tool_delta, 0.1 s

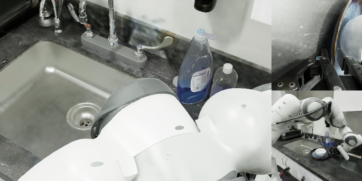R 181 849 547, -75 63 20, -60 -77 20, 24. Camera 873, 0 71 71, 100 0 0

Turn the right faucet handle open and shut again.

R501500479500500500499
